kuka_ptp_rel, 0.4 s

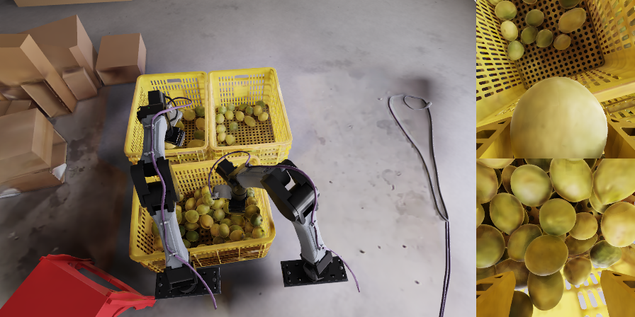R joints 38 119 69 -35 -2 -44, 291 25 166, 6 8 -100, 99 -14 5, 72. L joints 6 126 118 -63 0 27, 502 267 339, 34 5 -94, -32 -93 -16, 64. Camera -135 43 1158, 54 -3 -84, -8 -100 -1

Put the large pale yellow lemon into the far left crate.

R: PTP_REL {A1 -0.16, A2 0.16, A3 0.33, A4 -0.36, A5 -0.40, A6 -0.33}
R: GRIP(72.7)
L: PTP_REL {A1 -0.02, A2 -0.03, A3 -0.17, A4 0.06, A5 0.18, A6 0.27}
L: GRIP(40.2)
